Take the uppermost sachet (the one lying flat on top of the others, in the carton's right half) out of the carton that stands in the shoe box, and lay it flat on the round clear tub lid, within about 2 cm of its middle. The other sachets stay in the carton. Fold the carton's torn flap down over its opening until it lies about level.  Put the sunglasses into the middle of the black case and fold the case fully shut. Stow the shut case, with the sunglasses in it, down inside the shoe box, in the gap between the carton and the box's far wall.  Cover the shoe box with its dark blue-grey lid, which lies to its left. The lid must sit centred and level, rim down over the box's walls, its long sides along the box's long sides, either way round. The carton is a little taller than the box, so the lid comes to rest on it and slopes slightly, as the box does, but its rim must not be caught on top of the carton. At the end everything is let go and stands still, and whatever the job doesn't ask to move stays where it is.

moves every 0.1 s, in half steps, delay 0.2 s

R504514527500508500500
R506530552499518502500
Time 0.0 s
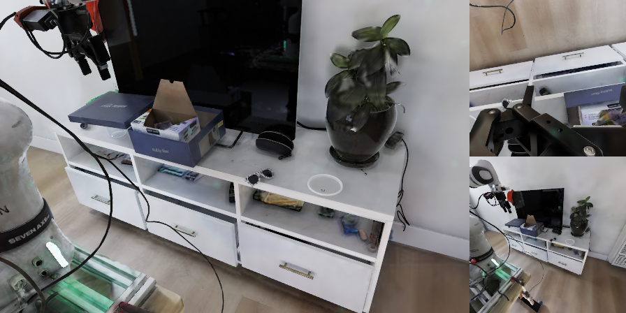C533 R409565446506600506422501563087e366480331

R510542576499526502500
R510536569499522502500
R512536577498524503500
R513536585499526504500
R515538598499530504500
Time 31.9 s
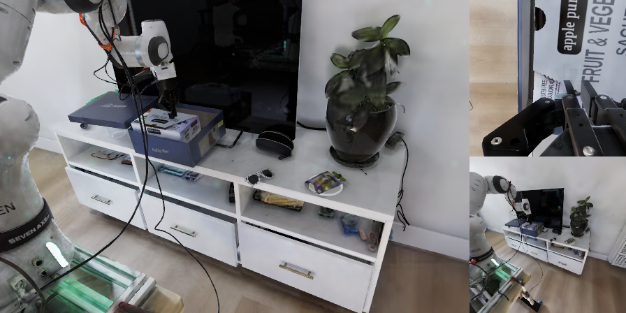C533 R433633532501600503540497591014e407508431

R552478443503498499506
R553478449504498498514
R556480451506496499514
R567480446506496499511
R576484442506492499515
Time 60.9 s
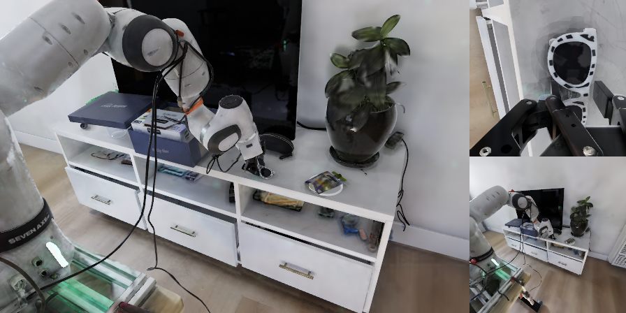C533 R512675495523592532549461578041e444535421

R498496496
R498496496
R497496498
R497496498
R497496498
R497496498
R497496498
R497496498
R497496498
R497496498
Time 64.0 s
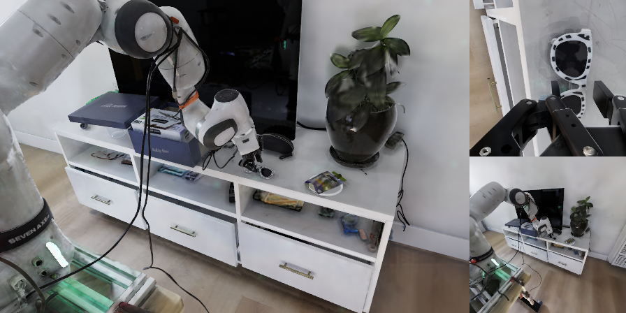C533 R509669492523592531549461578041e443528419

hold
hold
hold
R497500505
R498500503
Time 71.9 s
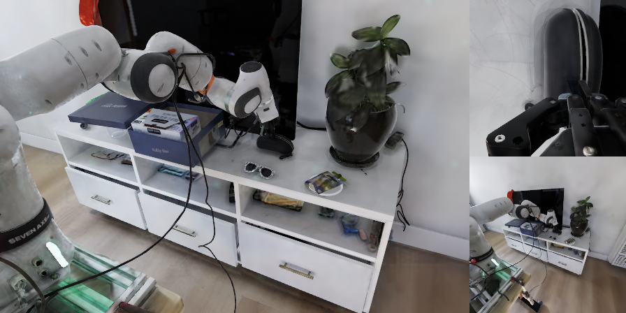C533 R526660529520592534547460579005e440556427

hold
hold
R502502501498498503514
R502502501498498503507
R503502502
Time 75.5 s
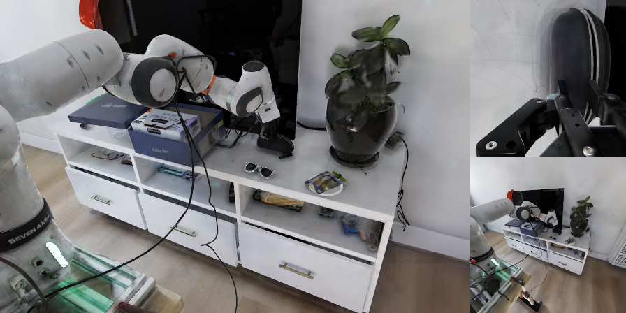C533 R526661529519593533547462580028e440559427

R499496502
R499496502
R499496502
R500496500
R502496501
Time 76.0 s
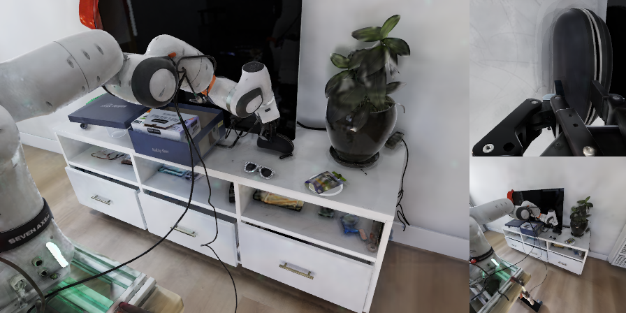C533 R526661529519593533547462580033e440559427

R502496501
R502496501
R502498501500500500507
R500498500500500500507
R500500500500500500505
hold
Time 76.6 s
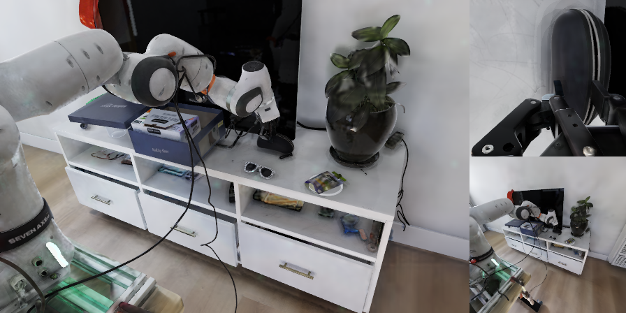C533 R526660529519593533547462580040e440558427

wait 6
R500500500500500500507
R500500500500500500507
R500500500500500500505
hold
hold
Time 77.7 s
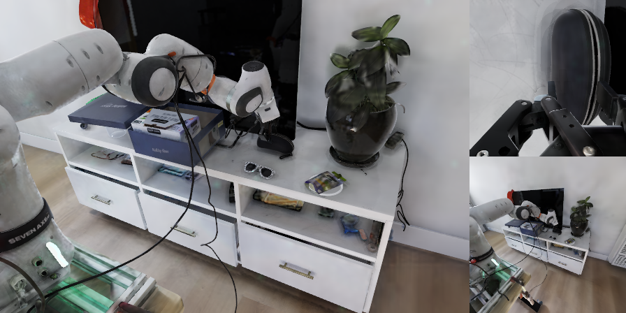C533 R526661529519593533547462580048e440558427

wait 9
R502488501504500498493
R504476505509500494493
R507474512512500493493
R505476518512500493500
R503486521511500495500
R502496523509500497500
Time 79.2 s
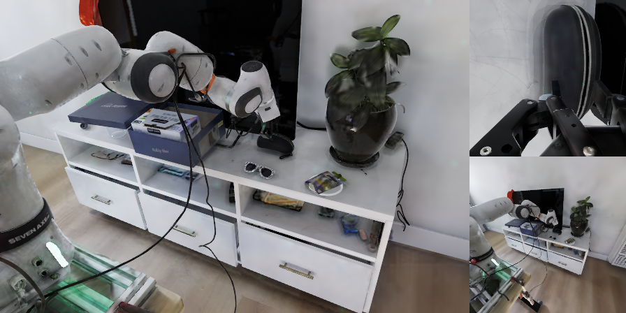C533 R528657530523590537545456578038e440556427

R500506519508498498500
R500512514507498500500
R501518513507500500500
R502524511506500499500
R503522509
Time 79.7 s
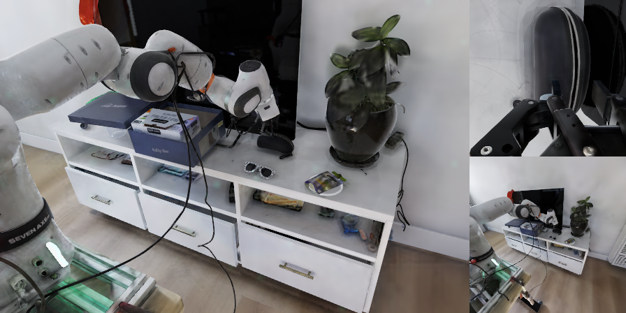C533 R528657532524589539545455577038e440556427

R502520508504500501500
R503516507
R501514506502500501500
R501514503
R500516500501500503500
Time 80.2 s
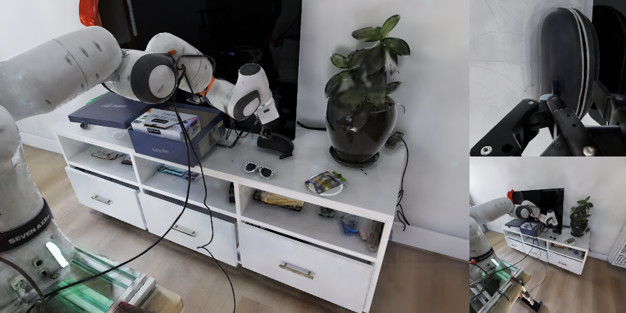C533 R527659531523589538545455577038e440557427

R497516498
R496516495498500503500
R494516494
R496516492497500505500
R494514491495500504500
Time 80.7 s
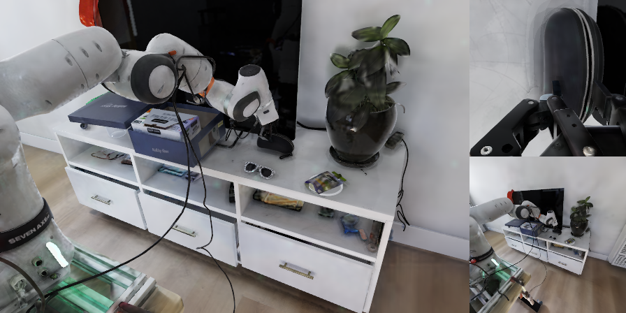C533 R527661530523590538545456578038e440557427

R494514491494500506500
R496512492494500506500
R497510493495500504500
R499506494
R498506496
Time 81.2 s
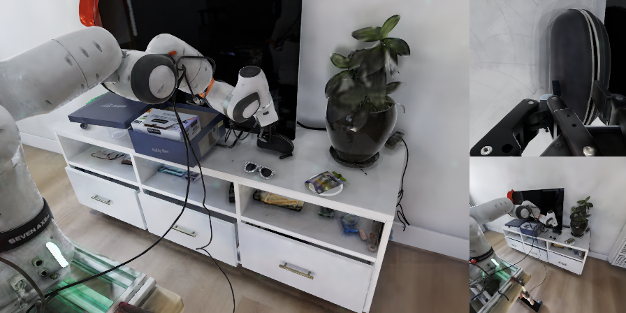C533 R526662529522590537546457578038e440557427

R498506496
R498506496
R498506496
R499506497
R499506497
R501506498
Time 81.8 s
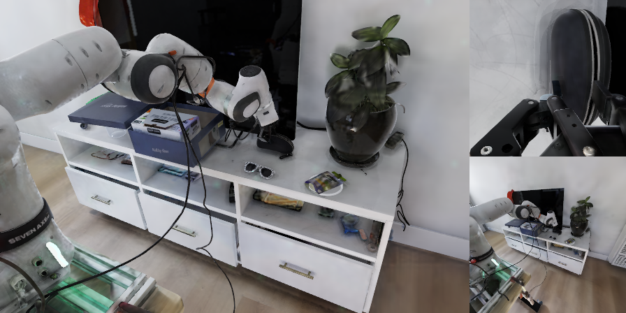C533 R526662529521591536546459579038e440557427

R501506498
R502506501
R502506501
R499510497
R498512496504500498500
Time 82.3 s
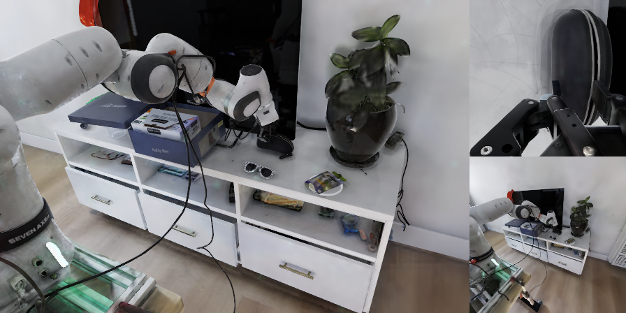C533 R526662529520591535546460579038e440557427

R496516495507500497500
R496518495511500495500
R496522492515500491506
R493526488518500490506
R491528485519498489510
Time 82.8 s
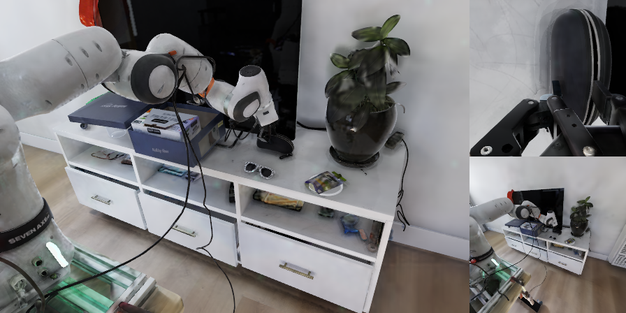C533 R526662530523589538546455577042e440557427

R489528483521498490506
R486528481521498490510
R488528482521498490506
R488526485521498490510
R492522487520498487506
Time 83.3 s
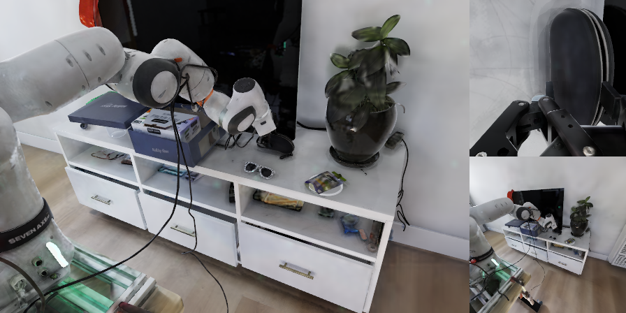C533 R526665529529583548542444571056e442558425

R490522489519498489510
R493516493518498488506
R499502497515500488500
R502492501511500490500
R503486502507498493500
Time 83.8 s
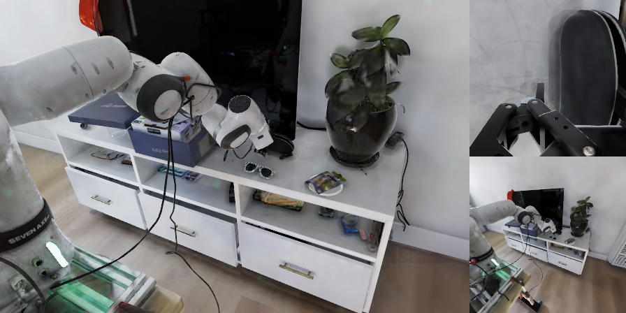C533 R525671528532576556540435565068e445562422

R506482506505498492500
R507480504505498492500
R507480504505500492500
R507480504505500492500
R508480505505500492500
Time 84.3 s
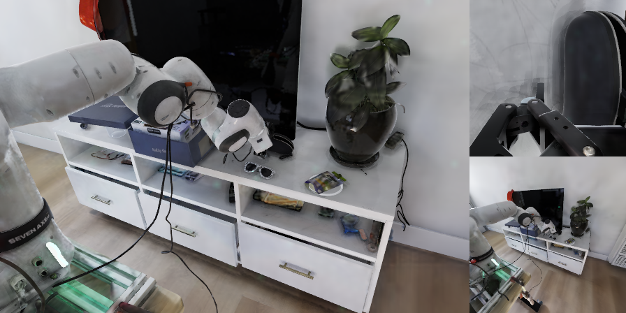C533 R524671528532576557540435565068e445563421

R505484503504500493500
R503490499
R501496498
hold
hold
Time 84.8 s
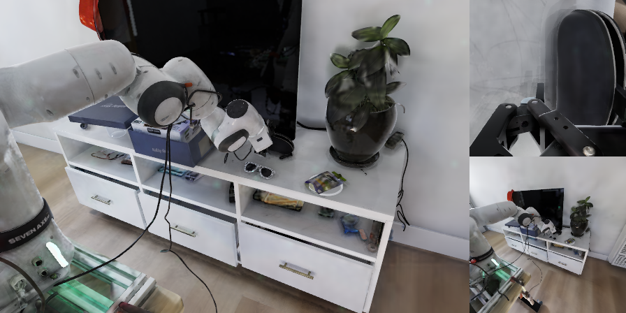C533 R525669528535573559537432563068e445563421

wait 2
R498500496495498504500
R497498493490496508500
R495498489485496509500
R494498487481496511500
R494496487478498512494
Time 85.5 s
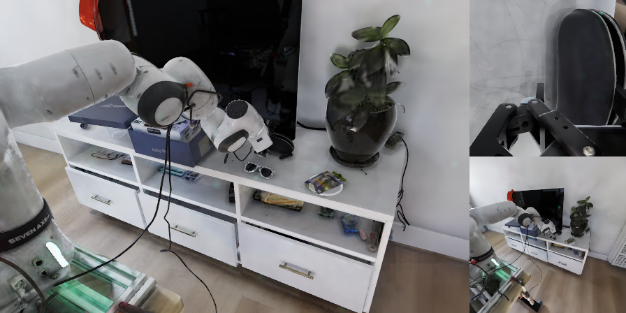C533 R525669528533575557537434565068e445562422

R492494487477500513494
R490494489478502515490
R490494489478502515494
R490494489478504515490
R492494490477504513494
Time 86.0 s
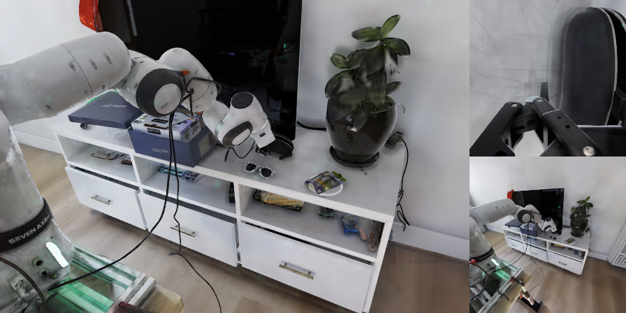C533 R524670526527583549539444573055e444558423

R493494493477504513490
R495492497480504513494
R496494499480504513490
R498494499480504513495
R499496502479504510490
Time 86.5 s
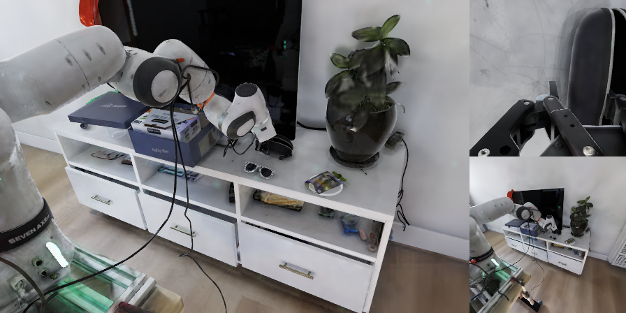C533 R523671524521589540542454578043e442556425

R501498503479504510495
R502498508484504506488
R502500511489502502493
R504502512493502500489
R504504512494502498495
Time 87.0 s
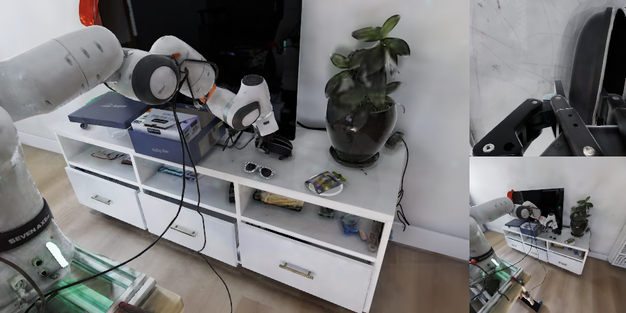C533 R522670522515593532545464582027e441557426

R504502512494502498500
R506500513495504497500
R506496513
R506492513
R505484511
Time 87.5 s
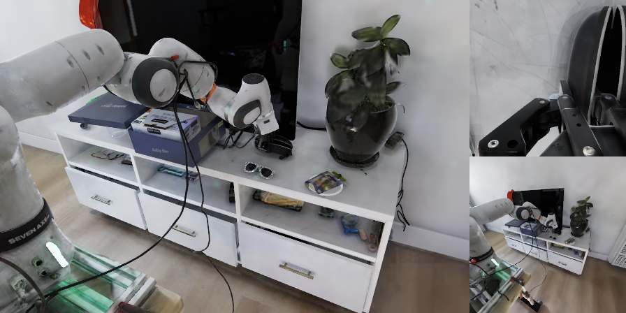C533 R523670523516594531546466582022e441558426

R505478511
R505478511
R505478511
R504478508
R504478508
R503482507
R502486504
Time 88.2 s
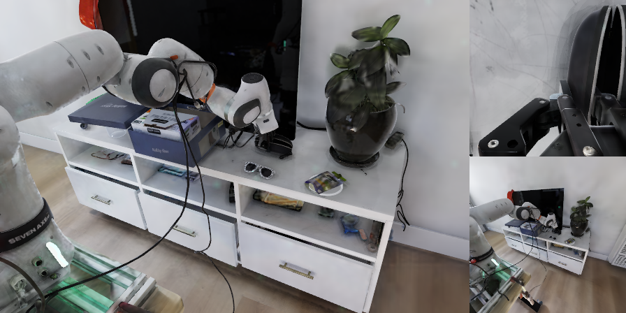C533 R523669524517594530546465582022e440559427

R502492501
hold
hold
hold
hold
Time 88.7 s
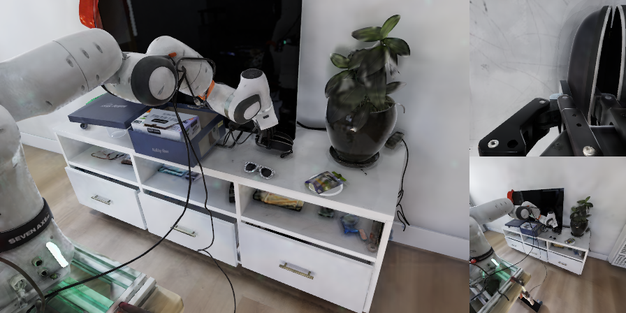C533 R523667525517594529546466582022e440558427

hold
R495502485495488504500
R494502470489478505500
R494500458486468507500
R495496453485464509500
R493492467490470508500
R489492473492472509500
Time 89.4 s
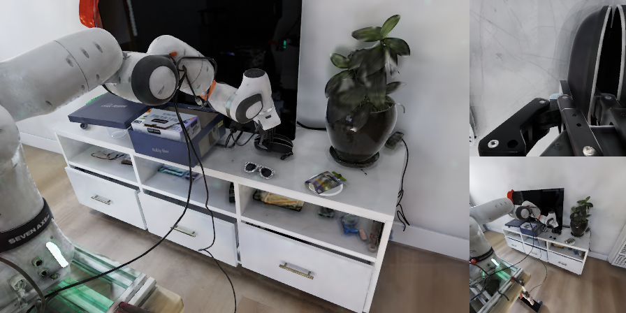C533 R523669519513596523538474589022e441557426

R484494477493472507500
R483496479493474507500
R484496485496478507500
R485500486497482508500
R487502487498482506500
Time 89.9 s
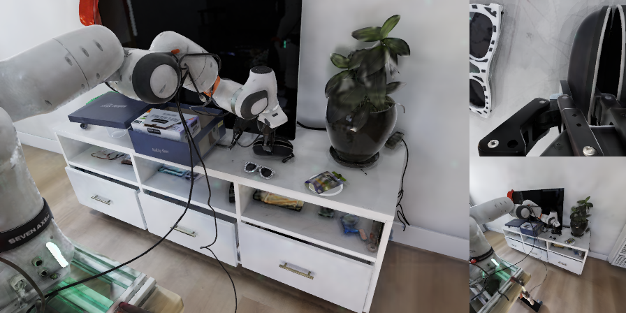C533 R523668514507598518526481595022e442556425

R488502490498486506500
R489506495501488506500
R488510500502490504500
R491510503504492505500
R492508502504492505500
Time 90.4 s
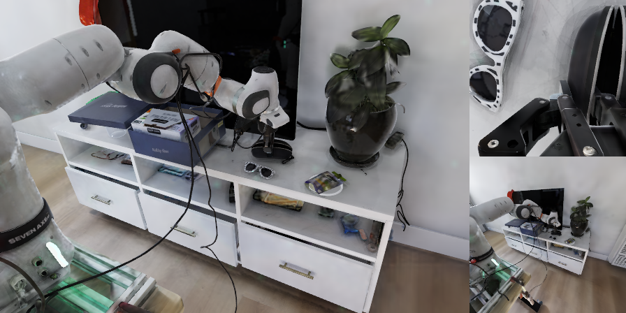C533 R522669512505599515521484596022e443555424

R493508503504494505500
R493508503504494505522
R493508503503494502522
R492508504503494502519
R495506504503496502509
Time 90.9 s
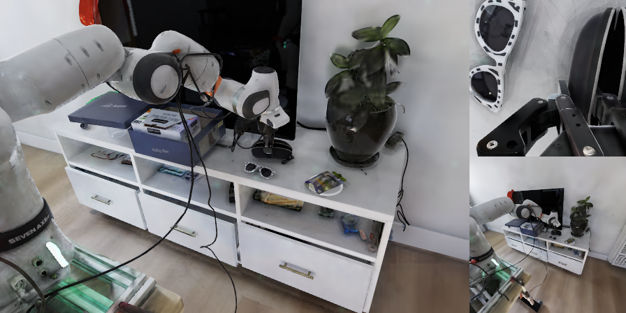C533 R522669512504599515520484597034e443556424

R498506503
R501504503
hold
hold
hold
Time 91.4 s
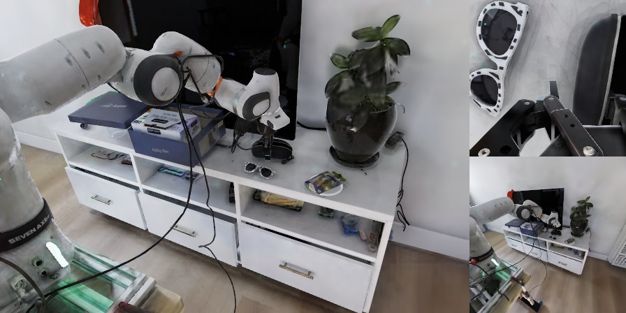C533 R521670512502599516519483597044e444556424

hold
hold
hold
hold
hold
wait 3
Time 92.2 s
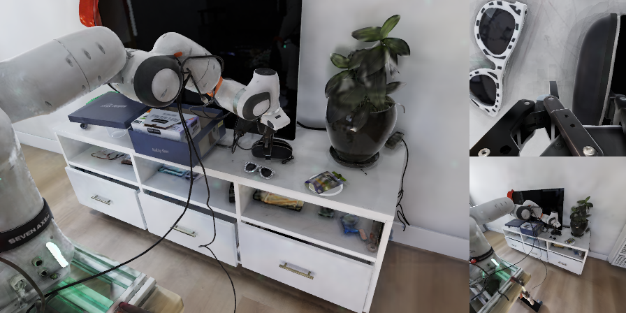C533 R521670512503599517519483597044e444556424

hold
R499486502
R499472504
R501452503
R497434501
R497424498504500501500
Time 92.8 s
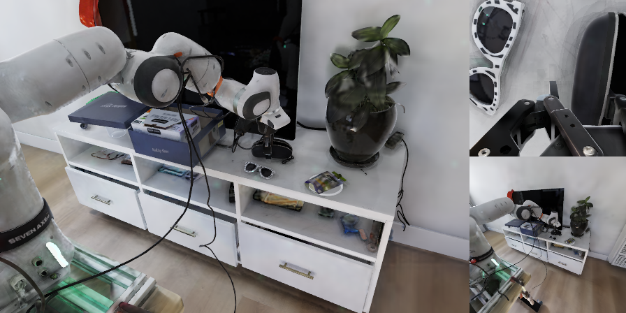C533 R522669513503598517518482597044e444555424

R491422492507502500500
R488432492520502499484
R486444493533502498484
R484458492540502497476
R482468488544502498486
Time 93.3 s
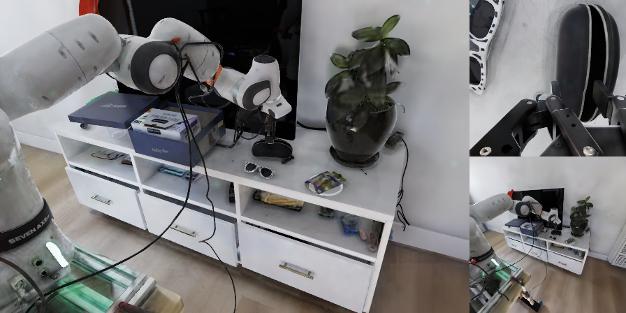C533 R525657517508596526518473594030e445547422

R480476487545504496481
R479480489547504495488
R479486489548504493484
R481490490548502493490
R483494489532502495492
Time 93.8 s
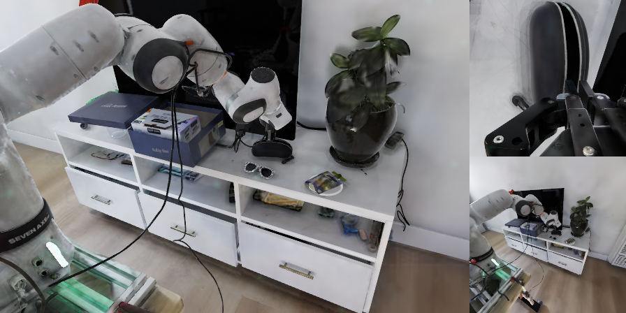C533 R525654519512583554517445581008e452542413

R487500487518502498500
R486500488506502499500
R482496498
R480494501
R482496498
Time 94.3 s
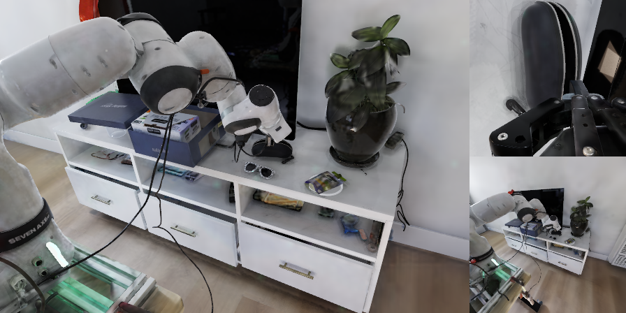C533 R526654518514575565517434573000e458544404

R484500495
R488498492
R496496492
R499492494
R502494494
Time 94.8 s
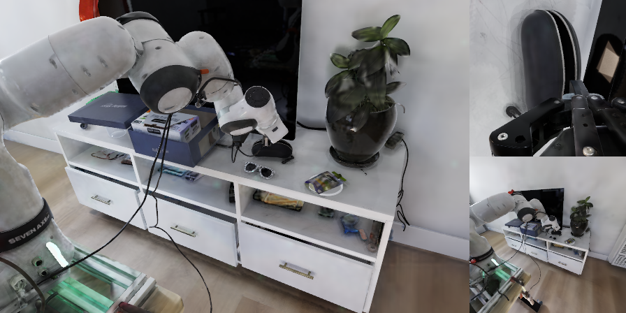C533 R523654519515574565517433572000e458544405

R502498494
R502502494
R501506496
R501506498
hold
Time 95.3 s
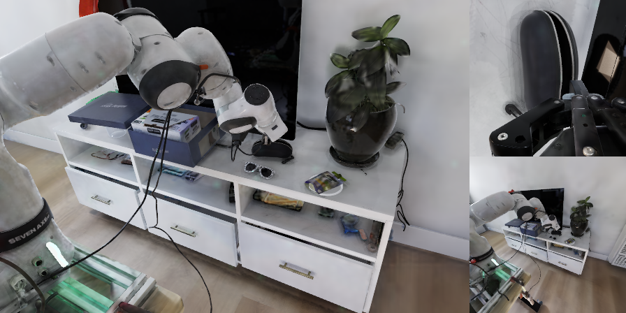C533 R523653518515575565517434573000e458542405

hold
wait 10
R504506512494500501500
R507512522488498504500
R511516531481498504500
R511514538479498503500
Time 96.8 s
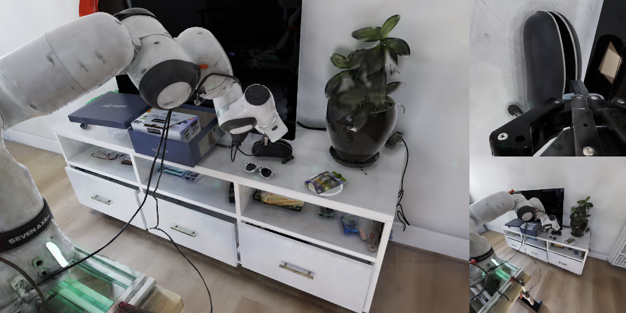C533 R523655518513577562517437575000e456543408

R511512534482498502500
R510514525484498502500
R510520514486500503500
R512530503487500501500
R512534500487500501500
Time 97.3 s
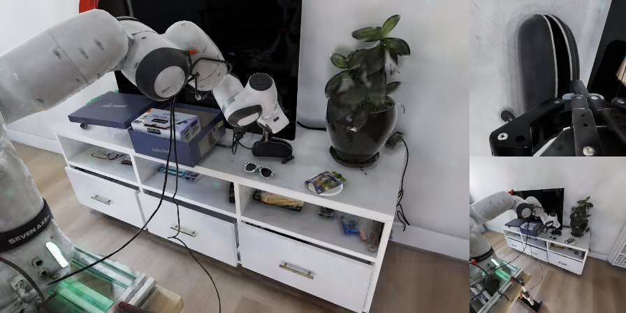C533 R523656524510584554517445582000e450545416

R509536501487500501500
R507536500487500501500
R507536500486500500500
R507536500483500501500
R508538498482500502500
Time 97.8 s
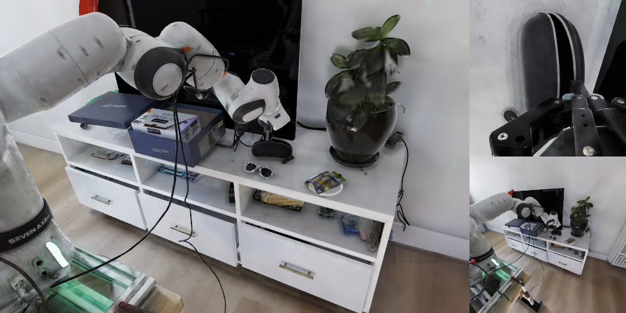C533 R524658524508588547519452586000e447548420

R508538498480500501500
R508540498480500501500
R508540496484500499500
R507540493489500498500
R507538490494500498500
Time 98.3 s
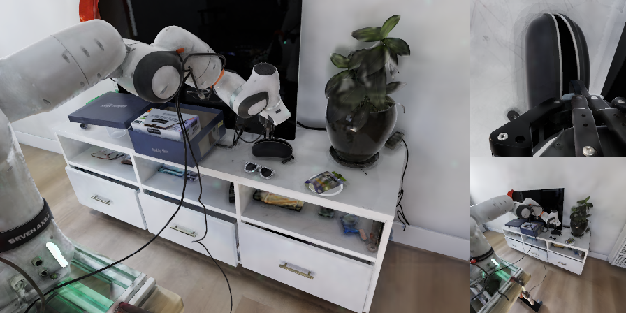C533 R524660525506592538520462590000e445553423

R505538484
R507536483496498499514
R505534482496498499510
R505528484497500501507
R505514492
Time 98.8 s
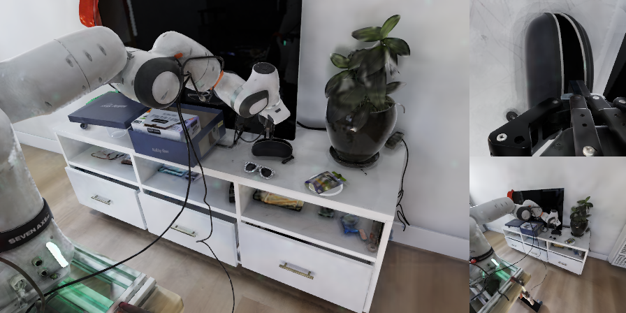C533 R524663525507593535519464591012e444557424

R506500499
R505492503
R501488506
R497492505
R493496503
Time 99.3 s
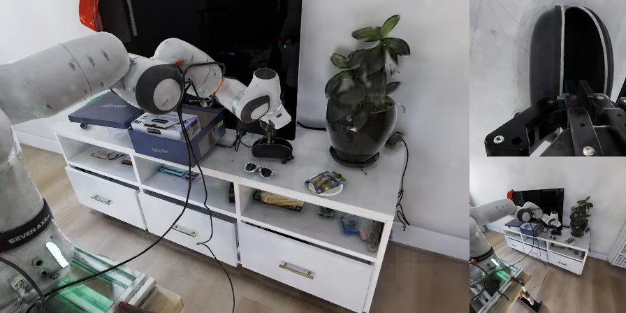C533 R525665524508593535519464591009e444560423

R494500501
R496500499
hold
R497500498500500500510
R497500498500498500510
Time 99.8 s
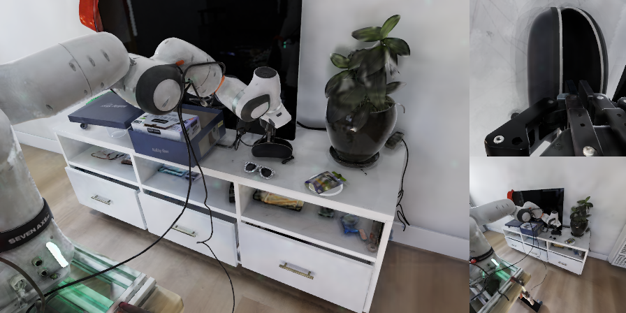C533 R525664524507593535520464591009e444560423

R498500496498498499507
hold
hold
hold
hold
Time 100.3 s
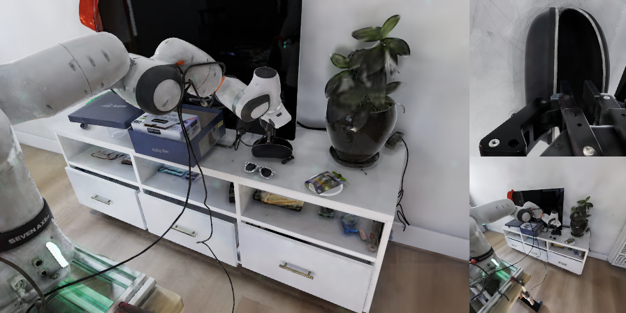C533 R525665524507593535519464591020e444560423

hold
hold
R502496501
R502496501500500500509
R502498501500500500509
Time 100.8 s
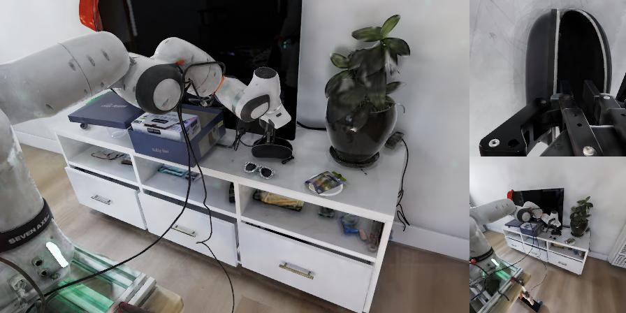C533 R525665524507593535519465591020e444559423

R501500498500500500507
R501502498
hold
hold
hold
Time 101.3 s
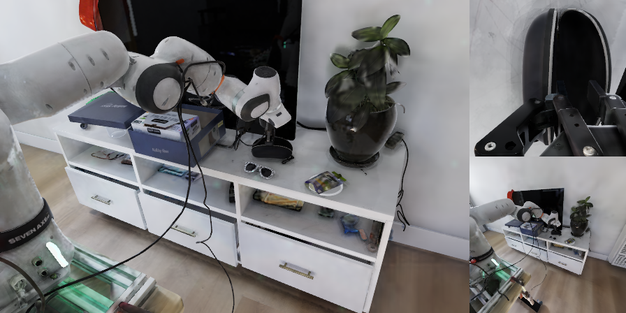C533 R525664524507593535519465592029e444559423

hold
hold
hold
R500500500500500500509
R499500502500500500509
R499500502500500500507
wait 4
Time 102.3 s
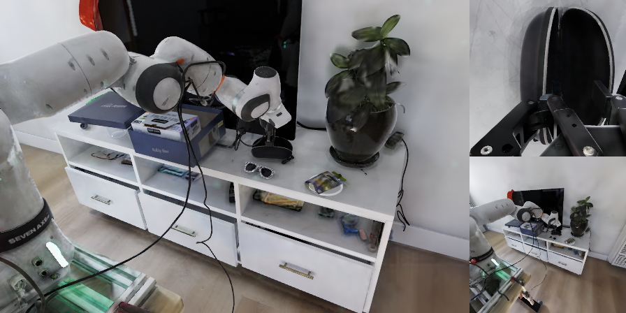C533 R525664524507594535519465592038e444555423

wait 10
R498476492
R498450482
R492434468499504502500
R487426458496506502500
R474444438487512506505
R462466420479520510505
R451488408471526512508
R439502403466530516505
